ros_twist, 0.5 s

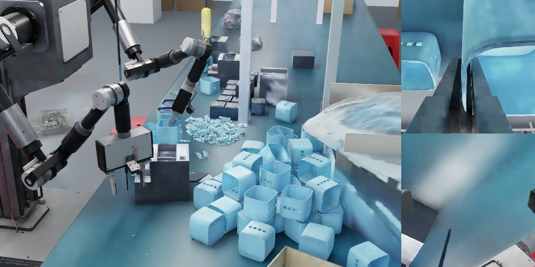R 395 -412 112, 1 3 -100, -69 -72 -3, 82. L 414 32 128, -42 -3 -91, 4 -100 1, 2. Camera 850 -1698 881, -17 90 -41, 98 19 0

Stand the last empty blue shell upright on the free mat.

right_twist: {linear: {x: 0.000, y: 0.000, z: 0.000}, angular: {x: 0.00, y: 0.00, z: 0.00}}
right_gripper: {position: 0.082}
left_twist: {linear: {x: -0.009, y: 0.002, z: -0.120}, angular: {x: 0.02, y: 0.08, z: 0.00}}
left_gripper: {position: 0.000}
